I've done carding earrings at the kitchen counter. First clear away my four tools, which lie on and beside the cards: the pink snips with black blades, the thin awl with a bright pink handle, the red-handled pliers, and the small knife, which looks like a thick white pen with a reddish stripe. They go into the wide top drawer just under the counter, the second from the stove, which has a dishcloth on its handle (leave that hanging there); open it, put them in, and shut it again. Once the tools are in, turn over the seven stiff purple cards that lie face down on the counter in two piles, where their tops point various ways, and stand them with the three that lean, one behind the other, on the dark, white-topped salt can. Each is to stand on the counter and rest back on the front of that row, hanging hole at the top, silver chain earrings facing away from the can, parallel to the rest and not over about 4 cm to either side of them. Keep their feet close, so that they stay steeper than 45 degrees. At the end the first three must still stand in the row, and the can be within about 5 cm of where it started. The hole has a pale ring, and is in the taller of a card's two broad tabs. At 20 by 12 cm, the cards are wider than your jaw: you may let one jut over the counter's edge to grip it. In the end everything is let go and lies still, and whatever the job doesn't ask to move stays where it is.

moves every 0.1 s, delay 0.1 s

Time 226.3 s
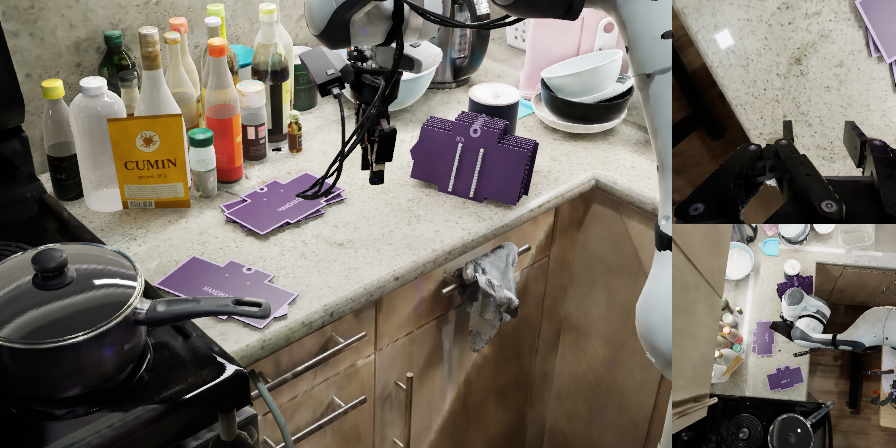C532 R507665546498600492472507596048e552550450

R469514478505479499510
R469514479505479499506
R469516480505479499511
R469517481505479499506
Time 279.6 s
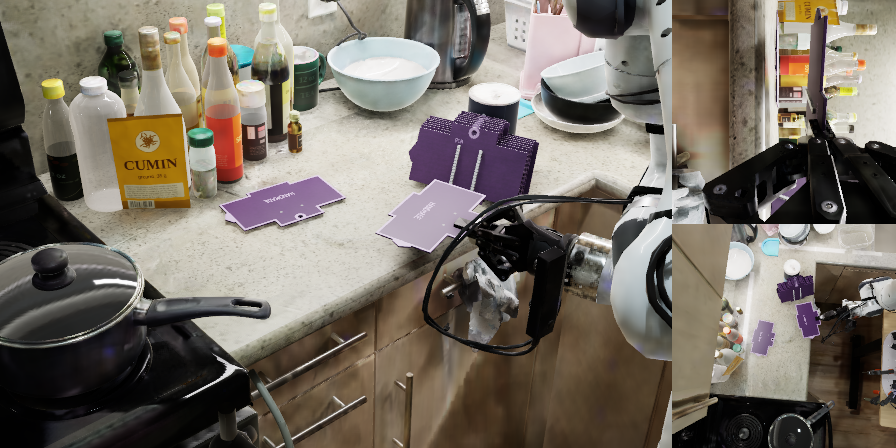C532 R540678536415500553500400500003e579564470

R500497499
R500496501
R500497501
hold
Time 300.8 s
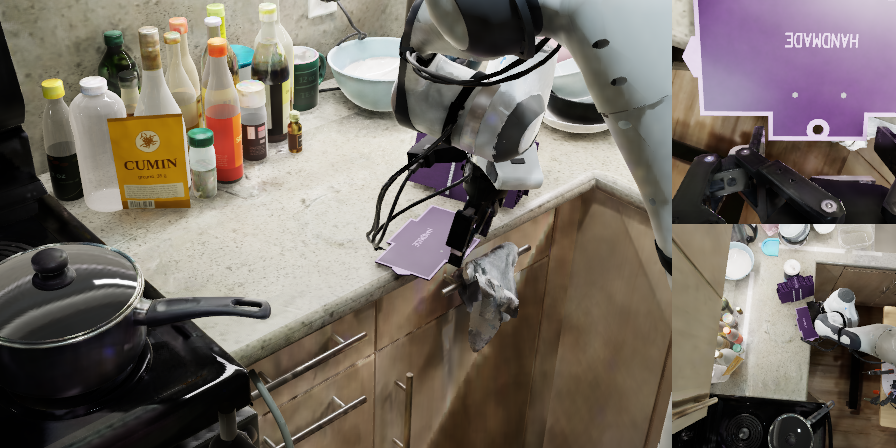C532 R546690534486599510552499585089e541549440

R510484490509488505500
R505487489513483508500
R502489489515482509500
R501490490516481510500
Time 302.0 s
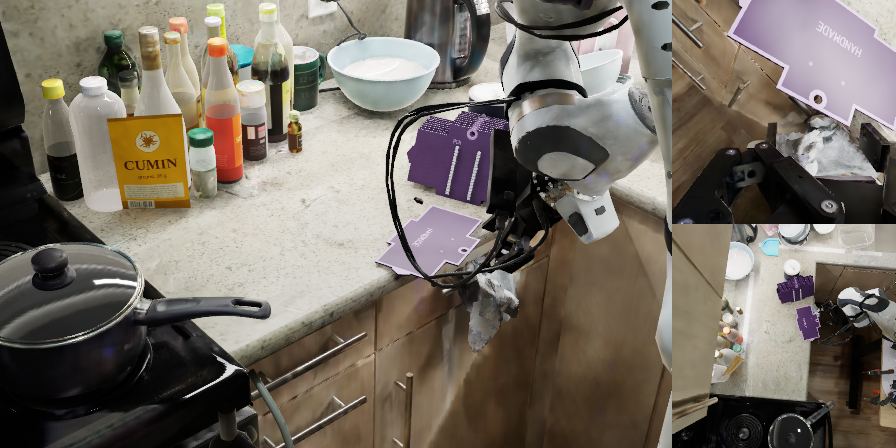C532 R551686532453579540511461591060e556542443

R498492496521485512489
R499493497521487511480e515503513
R500496497522488511489e512508517
R500499497522488510482
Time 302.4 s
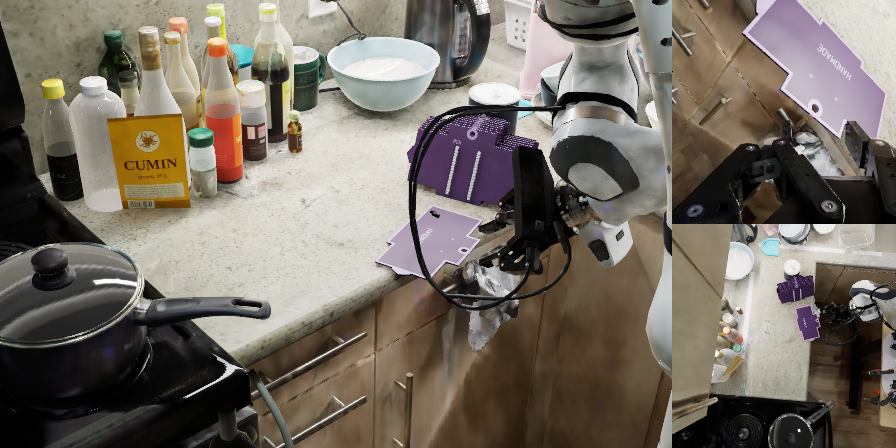C532 R550684531440564548504442581039e560543446

R499502497522489509492
R498505497522490508493
R497506497522490507500
R496507497522490507500
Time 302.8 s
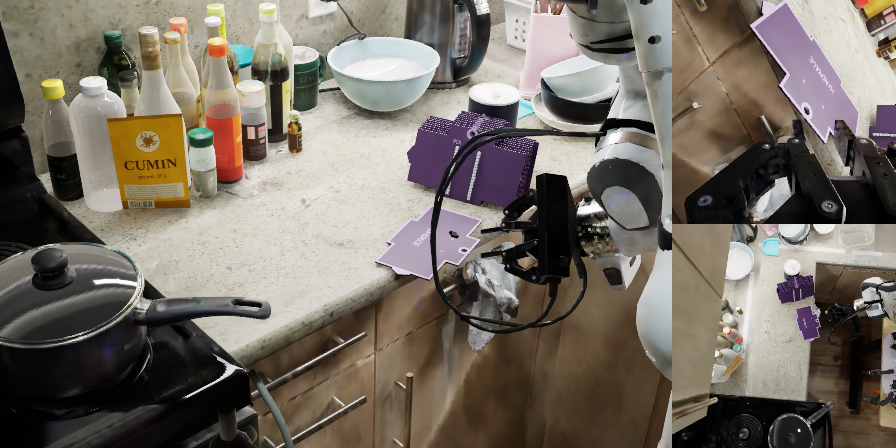C532 R551683531430546554501424565031e562547453

R497508497522491506500
R497508498522492506500
R497509500523492505500
R497509501523492505500
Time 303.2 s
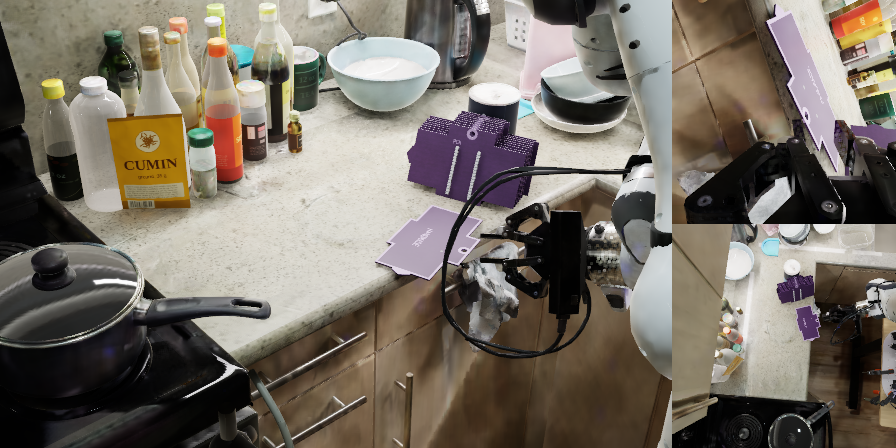C532 R550684531424529558500411545031e563556461

R497510502523492504500
R497510501523491503500
R496510501524491503500
R496510500524491502500e511545527
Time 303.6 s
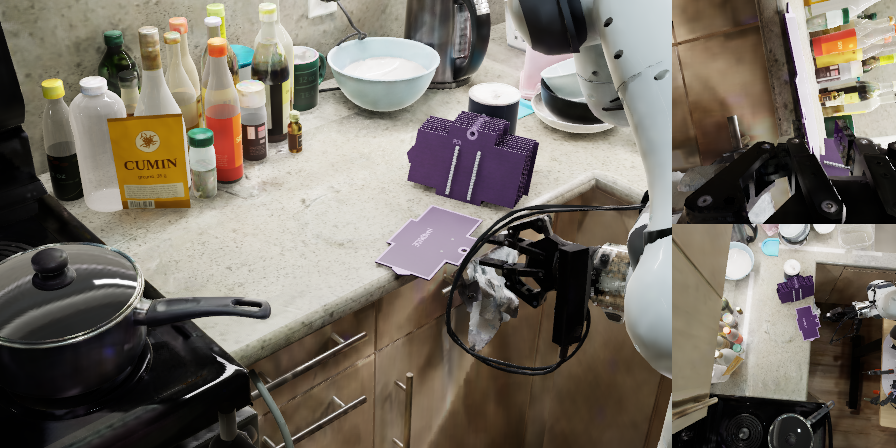C532 R550685531419513558499402521031e565566468

R496511500524491502500e512546525
R497509499516493502500
R497507497508494503500
R496504495503495503500
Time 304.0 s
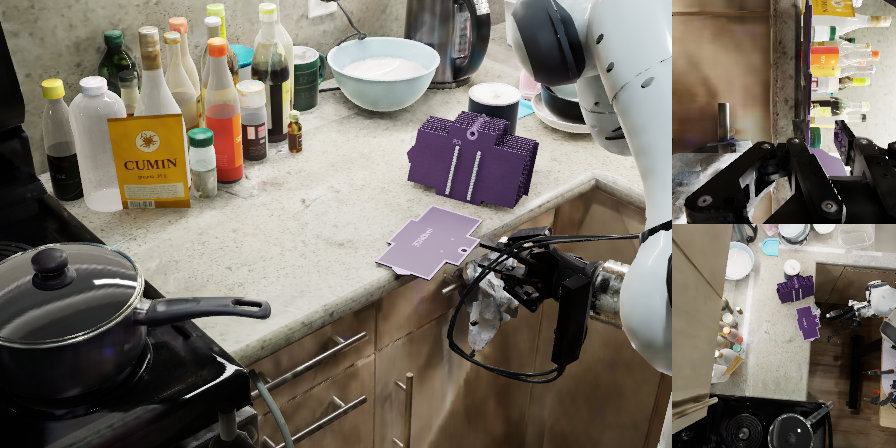C532 R550687532417502556498400501031e567574474

R495501495500495503500
R495500494499495502500
R496499494499496502500
R497500494499496502500
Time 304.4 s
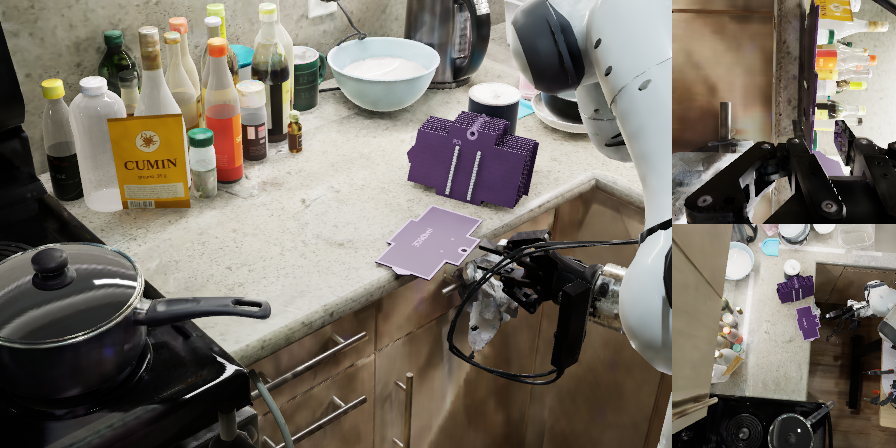C532 R549687532416501554499400499031e568577475

R499501496499498502500
R500501497
hold
hold
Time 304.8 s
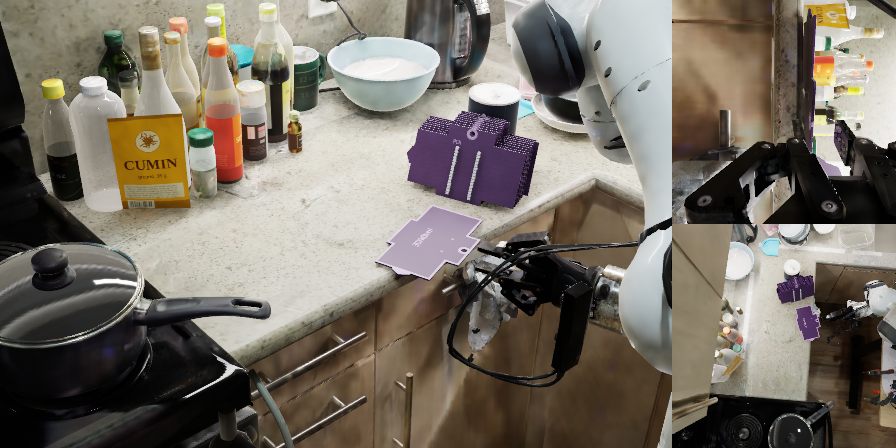C532 R549688531415500553500400499031e568577475

hold
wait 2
R488499507
R477499513
R474500516
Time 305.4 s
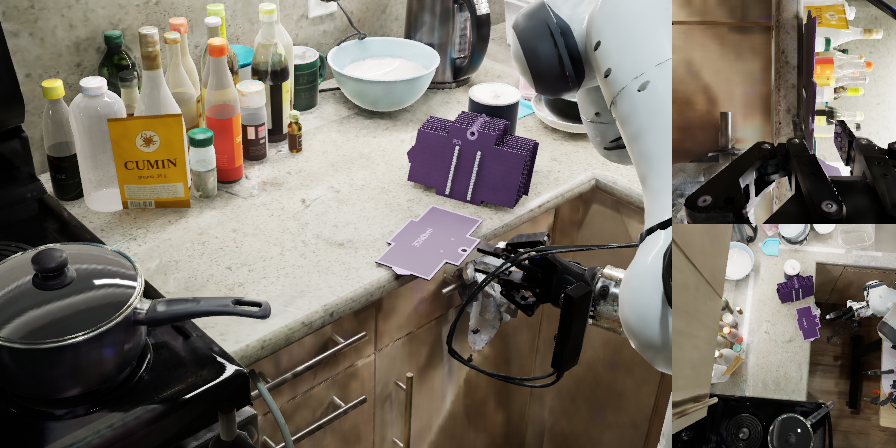C532 R547687531414498552501400499031e568578475

R476501516
R485502513498502498500
R493502509498503497500
R498502507498503497500
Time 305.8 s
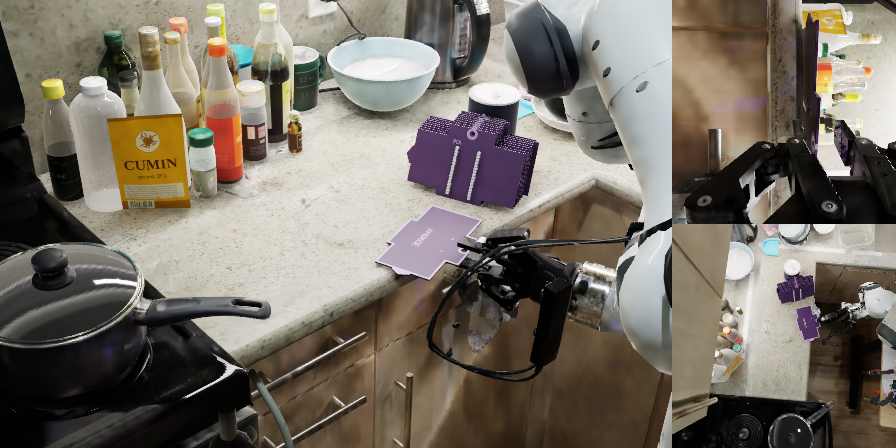C532 R541687534414497550502400499031e566578475

R500501506499503498500
R500501506499503498500
R500500506499503498500
R498500505499503498470
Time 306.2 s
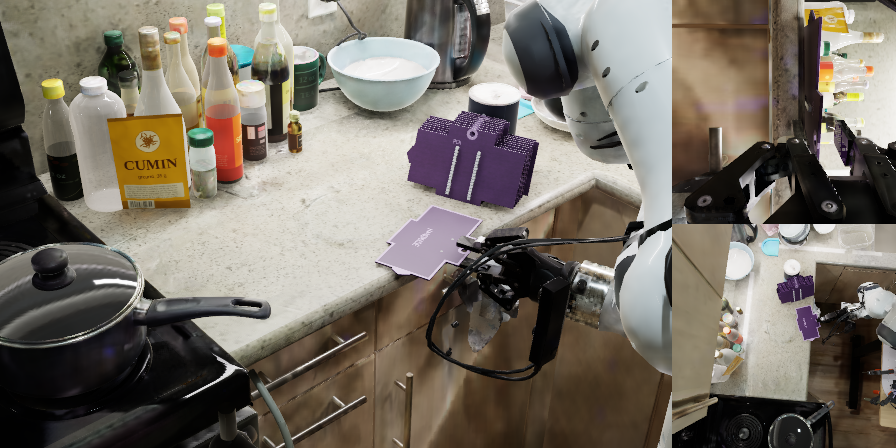C532 R542688535414498552501400499031e566578475

R497499503499502498470
R497499500499501499473
R498499498499500500484
R500499497500500500493
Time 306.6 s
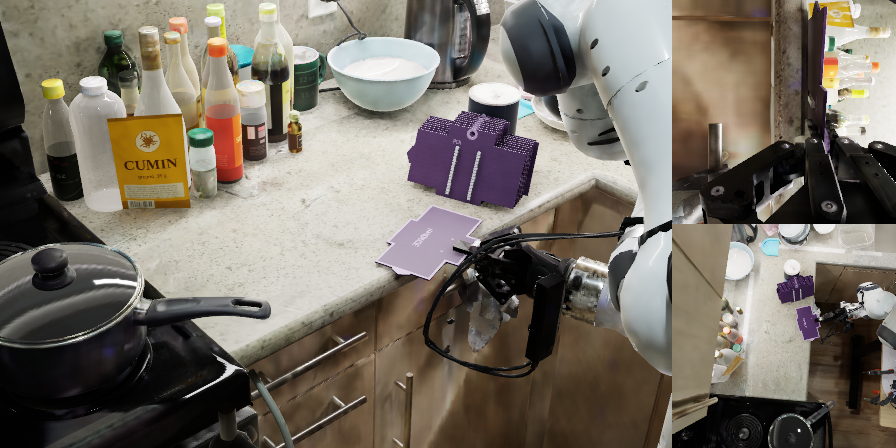C532 R540688536415500552500400500003e565577474

R502499498
R502478498
R502457499
R501459499
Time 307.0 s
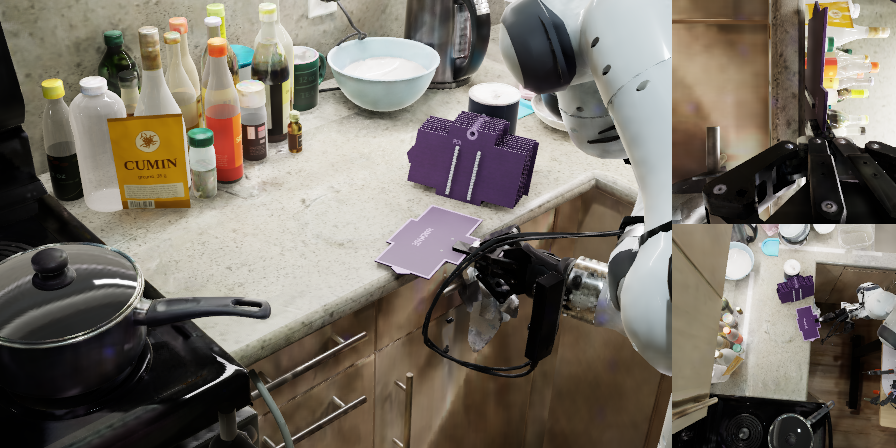C532 R541685536415499553501400500003e565574473

R501469498e505469486
R499484495e505481491
R500495494
R500500495
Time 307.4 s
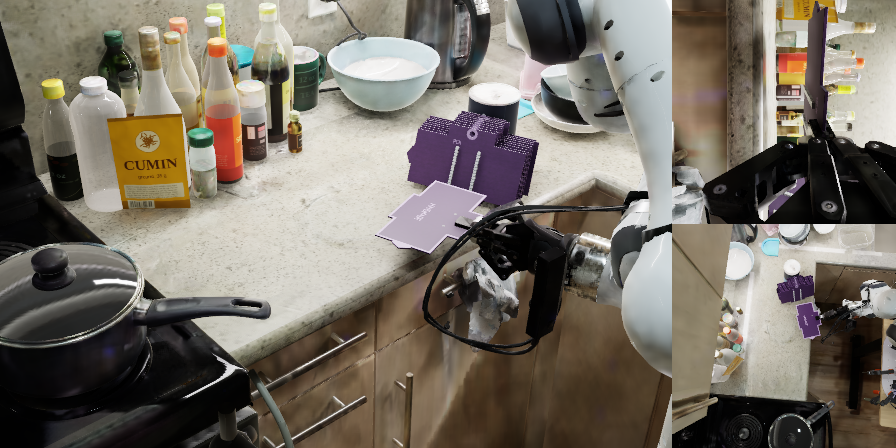C532 R541677537416499554500400499003e565567469

R500501496
R501501498
hold
R502499501
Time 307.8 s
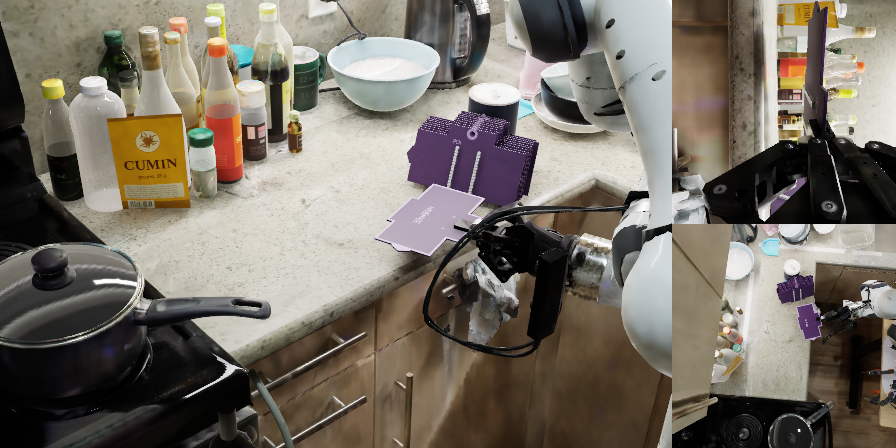C532 R540677535415500553500400500003e566566469

R502499502
R500499503
R499499502
hold
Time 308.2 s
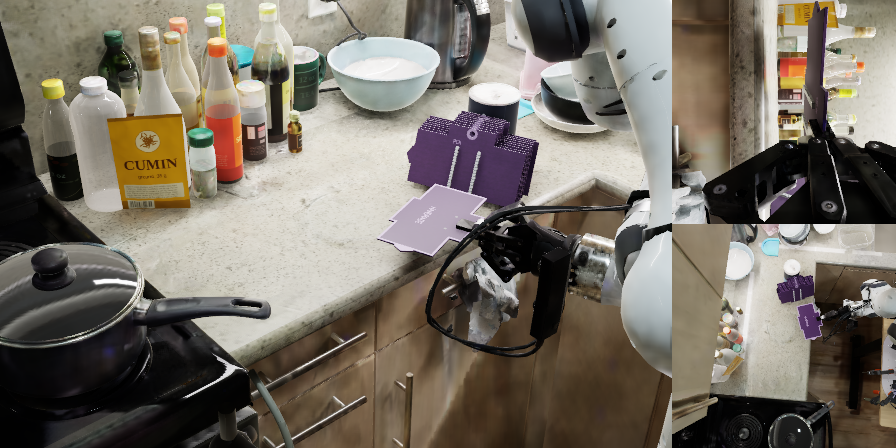C532 R541677536415500553500400500003e566566469

hold
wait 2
R499495501492500503498
R499490502485500506498
R499484504478500508498
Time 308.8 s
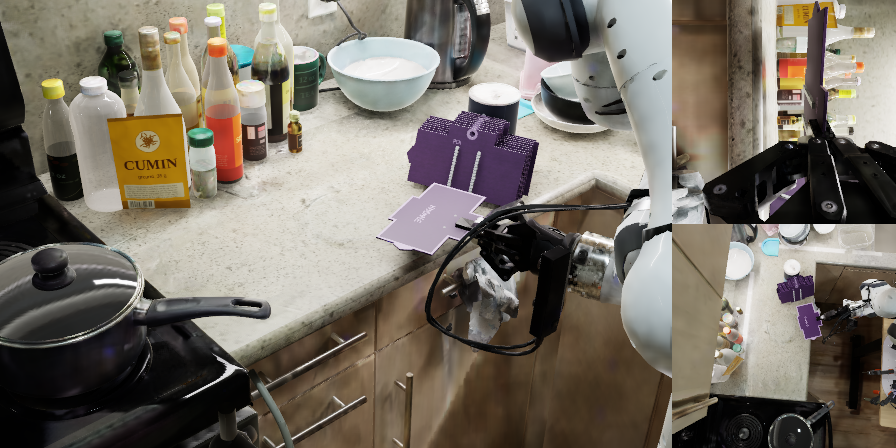C532 R541677536415500552502400504003e567565469

R500479504474500509498
R500476504473499509498
R500474502472499508498
R500475500471499507498
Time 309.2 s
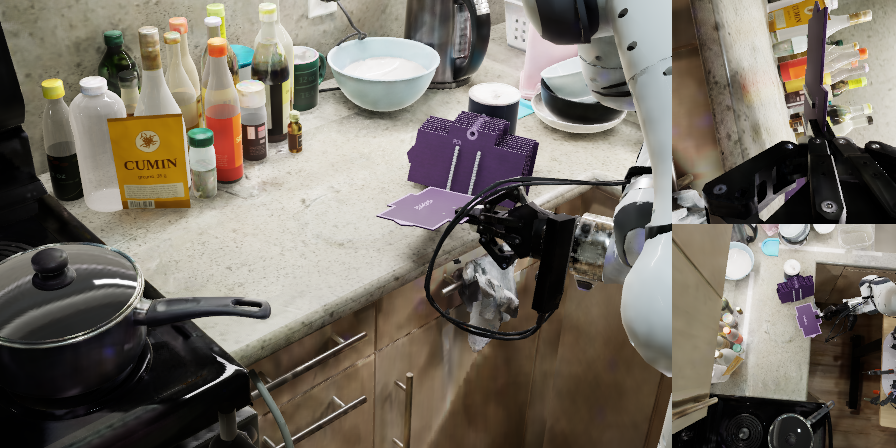C532 R541672538413506549510405528003e568559465

R499476499470498506498
R498476498470498504498
R497476499470498503498
R496476500470498501498
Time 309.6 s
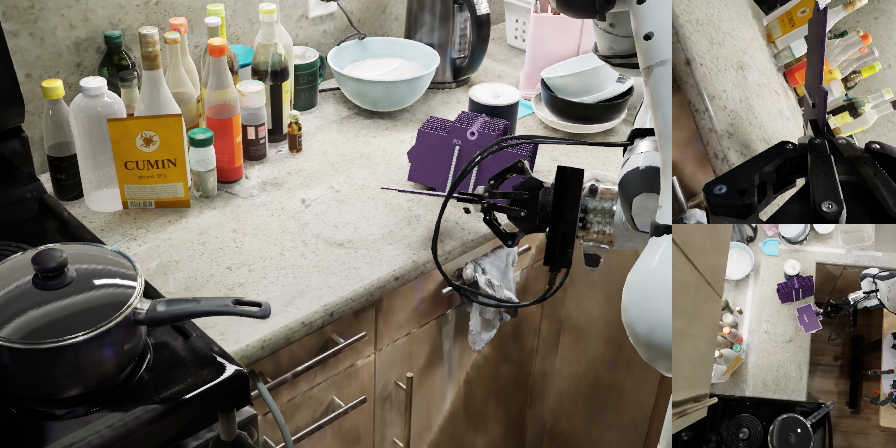C532 R541665539411515543512417554003e570552459

R495476501470497499498
R495476502471497497498
R495477504471498495498
R495479505472499493498
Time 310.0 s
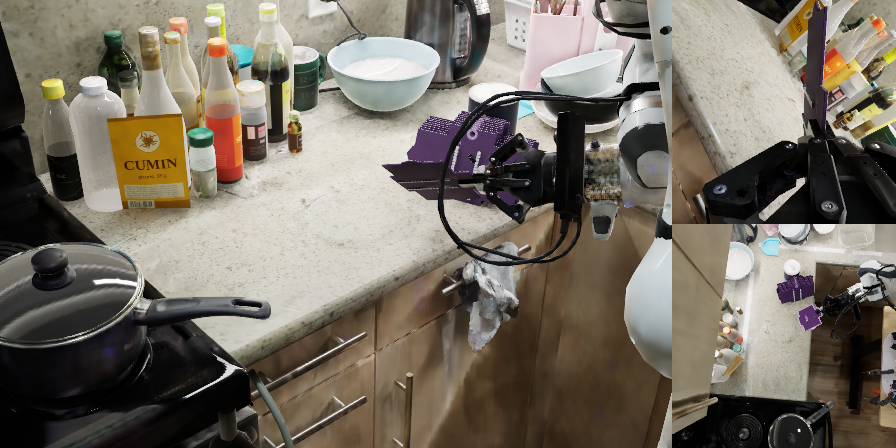C532 R541659540410528533507434575003e571544452

R495481506473500491498
R495483506474501489498
R494485507475502487498
R494487507476504485498
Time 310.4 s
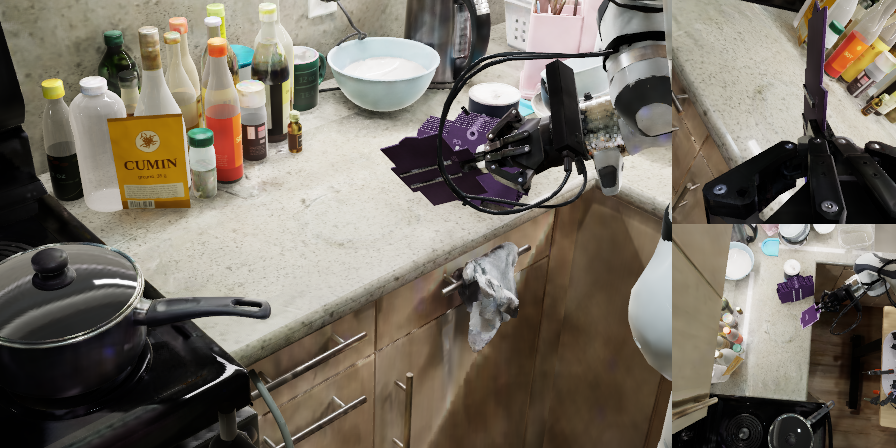C532 R542654541414546523500454589003e571539445

R493488508477505484498
R493489509478507483498
R493490511479508482498e495494488
R493492513480510481498
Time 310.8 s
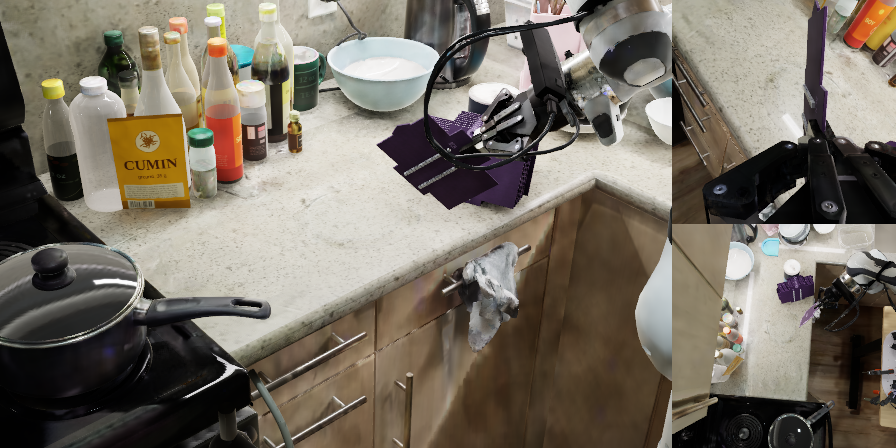C532 R542650544425565515497474596003e570537441

R492494514482511481498
R491497515483512481498
R490500515484513481498
R490504515484514481498
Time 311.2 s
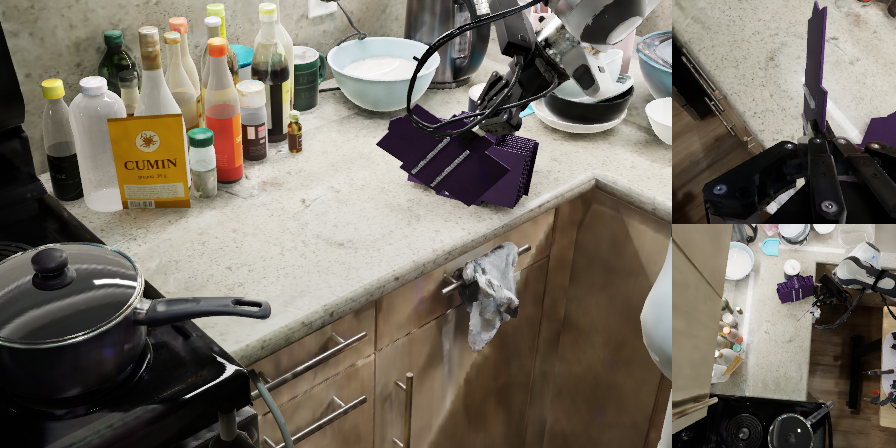C532 R542648549442581510502490599003e567536439

R492507516485515480498
R493511518485516479498
R494514519485516479498
R493515520486517479498
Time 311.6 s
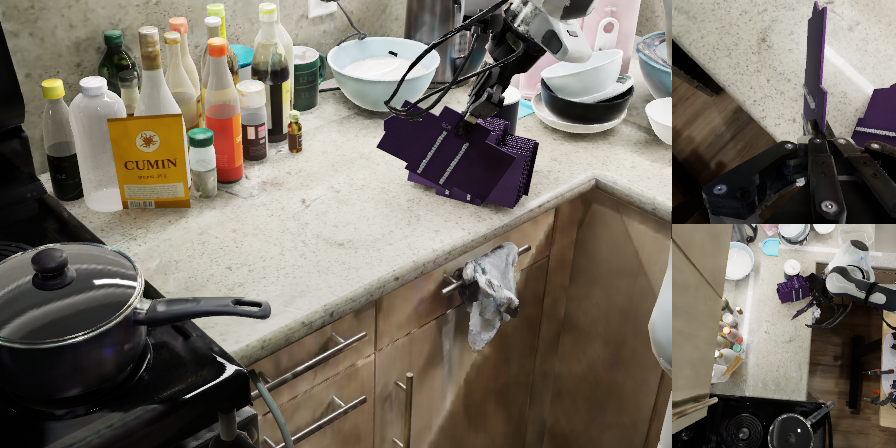C532 R542647553460591506515501599003e562538440

R493515519486517479498
R493515517486518480498
R492514516486519480498
R492513516486519480498
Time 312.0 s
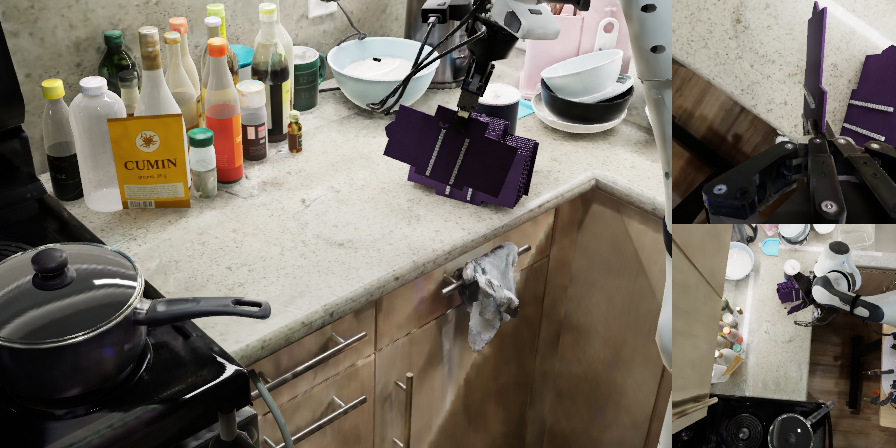C532 R542649558478598500532507594003e555544445

R492513516487520480498
R496516518490514485498
R499519519493509490498
R503524518495505495498
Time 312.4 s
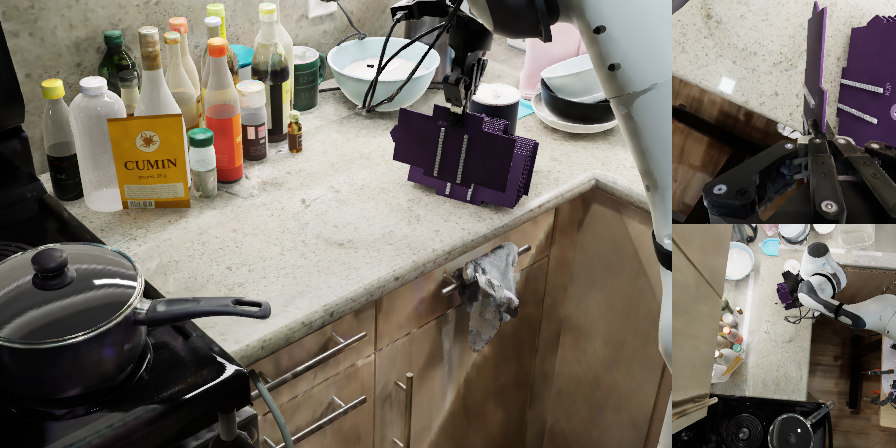C532 R542651564493600495547508588003e549552451

R505526517495503497498
R502528514496502499498
R495529511496502501498
R489528508496501502498
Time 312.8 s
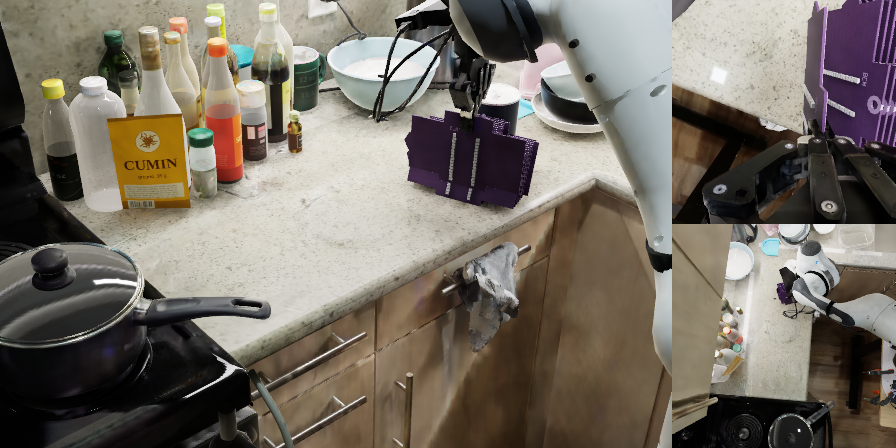C532 R548656569498600494549506587003e548559456

R486524504496501503498
R485521503496500503498e502515513
R485518502497500504498
R487516503497501504498
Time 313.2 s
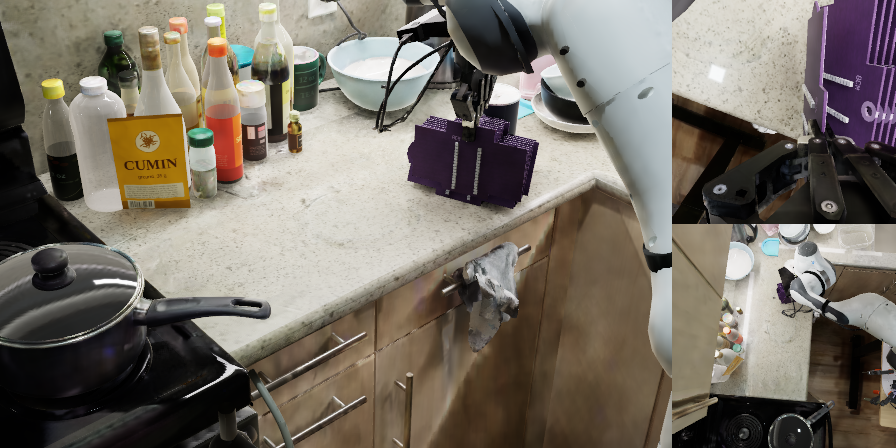C532 R548661571498600493549507587003e548562459

R489514502497501503498
R489514503497500502498
R488515503497500502498
R488516503497500502498
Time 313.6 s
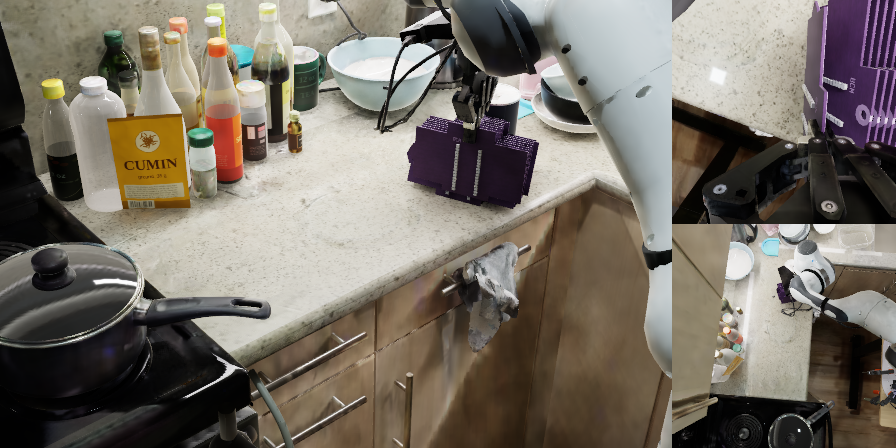C532 R549662573497600494549507587003e549564461

R488515500497500503498
R487513498497500503498
R486511497497500503498
R485510497497500503498
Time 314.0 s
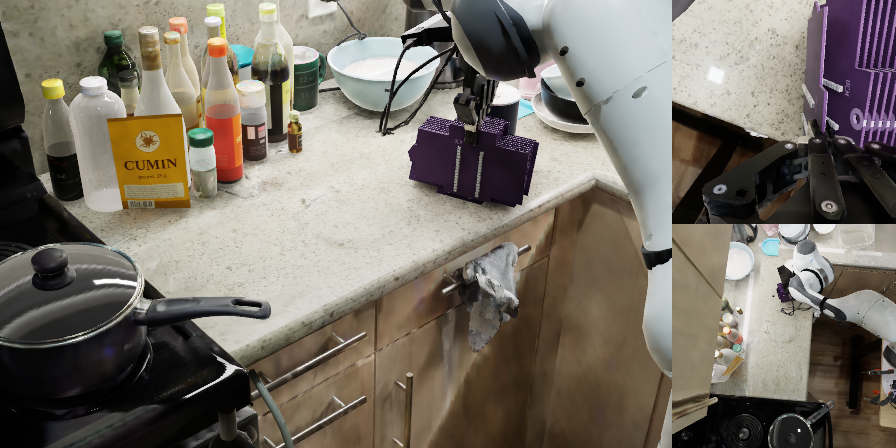C532 R550663574498600494549507587003e549565462

R484510497497500503498
R485510496497500503498
R487509496497501503498
R491506497498501502498
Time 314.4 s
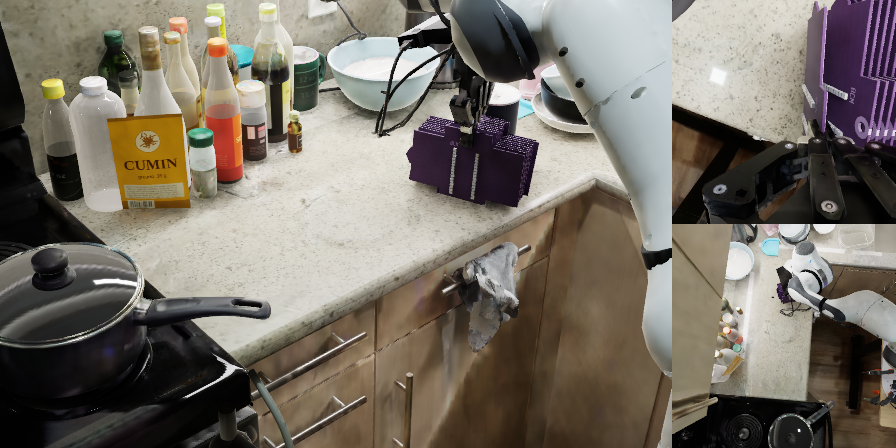C532 R547665573496600492549509587003e549566462

R495503499
R498500499
hold
hold
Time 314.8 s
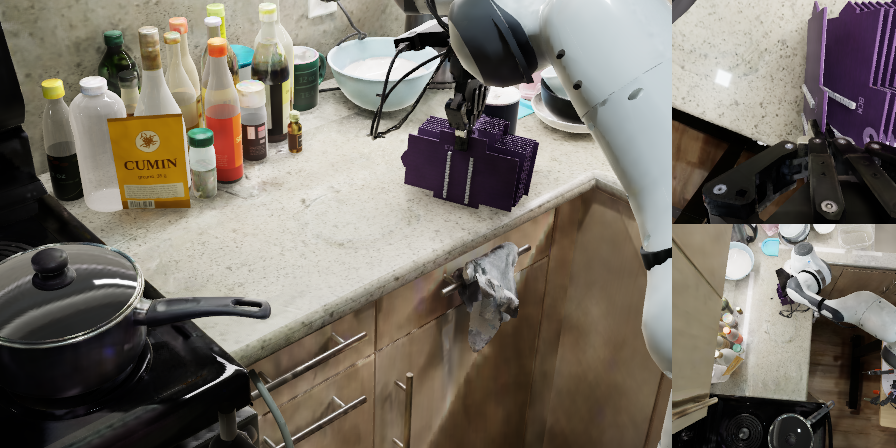C532 R546666573495599491549510587003e549567463

hold
R500499499500500500514
R500499499500500500512
R500499499500500500510
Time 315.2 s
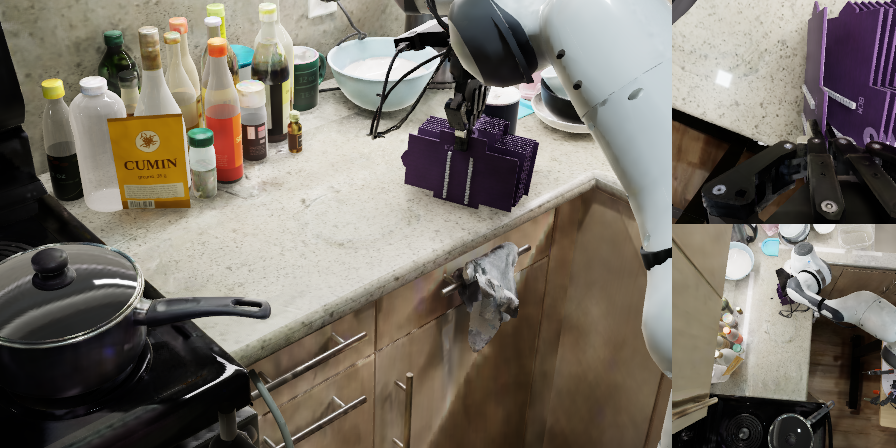C532 R546666573495599491549510586015e549567463

hold
R501486501
R502474502
R496455491500500500523
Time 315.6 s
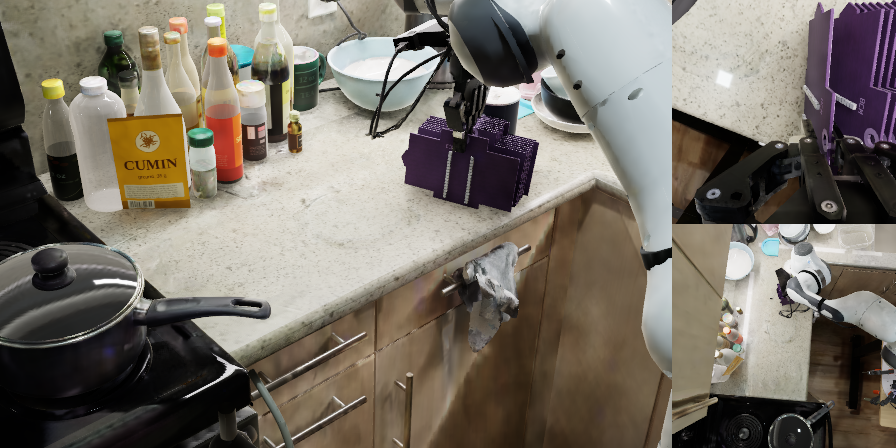C532 R546664573494599491549510586015e549566462

R492439479500500499523
R485432464500500499540
R480431451500500499540
R485453456499500499540
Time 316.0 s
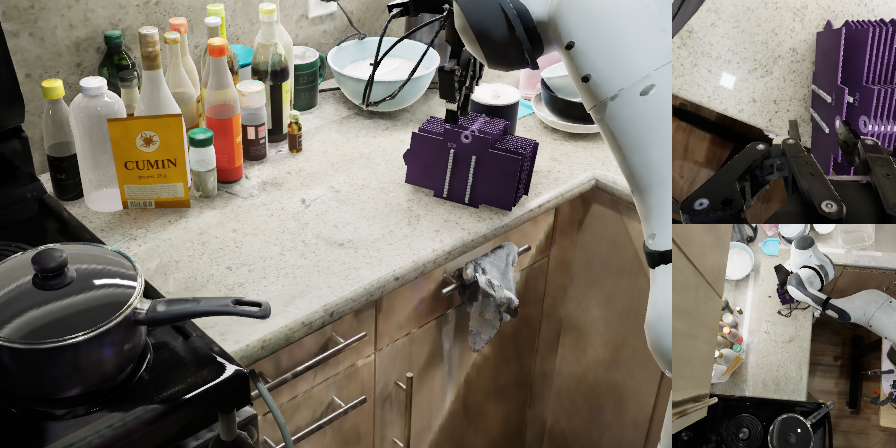C532 R541647570494600492550510586046e550559457

R494475465499500499540
R504493477499500499533
R511502485499500498524
R512504490500500498515
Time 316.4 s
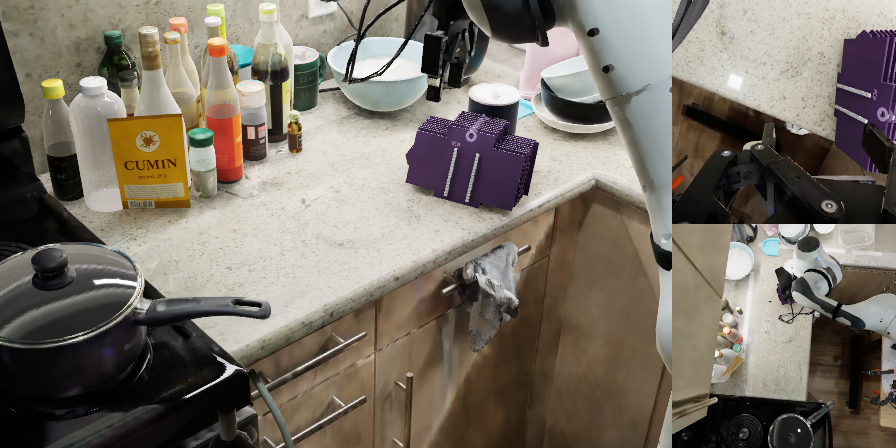C532 R537640563493599491550511586083e549552451

R510502493500499498506
R506499495
R502497497
R500497499
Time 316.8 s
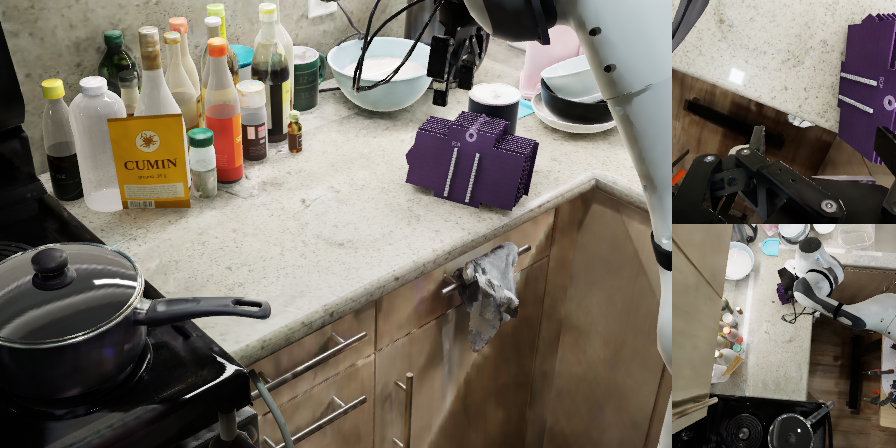C532 R539641561495599490550511586089e550551450

R500498500
hold
R501501502
R501501502
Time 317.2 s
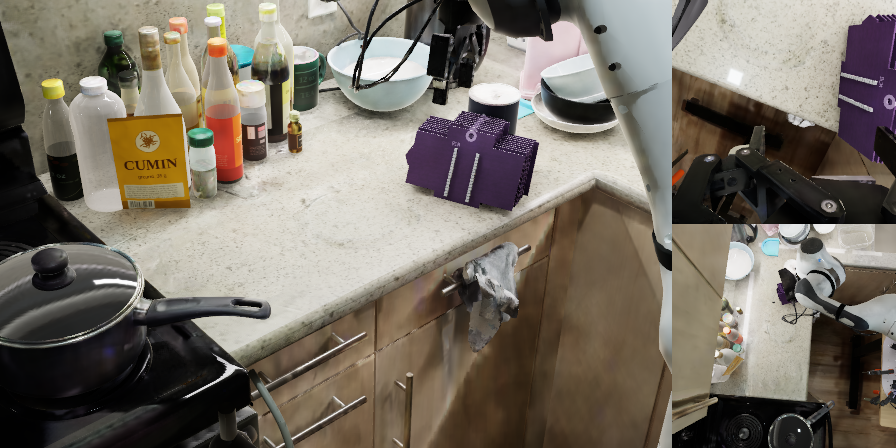C532 R539640561495599491550511586089e550550449

R500501502
R500501502
R500501502
R500501502
R500501502
R500501502
R500501502
R500501502
R500501502
R500501502
R500501502
R500500502
R499500502
R499499502
R498499502
R499499501
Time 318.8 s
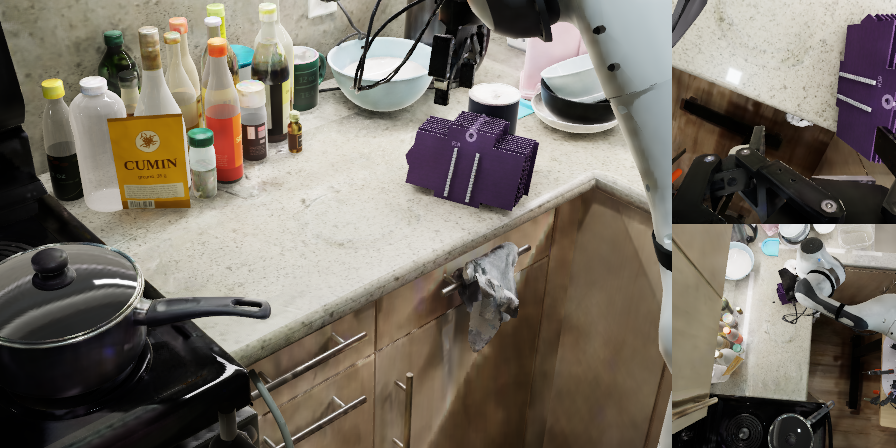C532 R540641561495599491549510587089e550550449

done
